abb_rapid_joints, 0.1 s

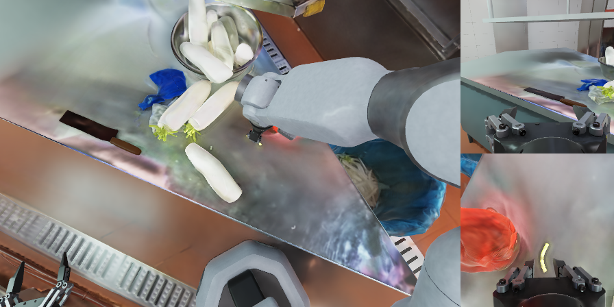R joints -106 -78 37 98 -45 35 4, 492 -272 63, 8 -11 -99, -52 84 -14, 31. L joints 99 -62 -73 -135 -41 35 22, 420 330 197, 93 -26 -27, -27 -96 1, 90. Camera 282 -60 770, 27 -14 -95, -47 -88 0
T_ROB_R: MoveAbsJ [-106.1,-77.8,36.8,97.8,-44.9,34.7,3.8], vmax, fine, tool0;
T_ROB_R: g_MoveTo 30.8;
T_ROB_L: MoveAbsJ [98.8,-61.9,-72.7,-134.9,-41.1,35.0,21.9], vmax, fine, tool0;
T_ROB_L: g_MoveTo 89.8;

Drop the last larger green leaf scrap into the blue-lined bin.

T_ROB_R: MoveAbsJ [-108.2,-78.1,37.9,95.3,-45.9,35.6,3.9], vmax, fine, tool0;
T_ROB_R: g_MoveTo 31.5;
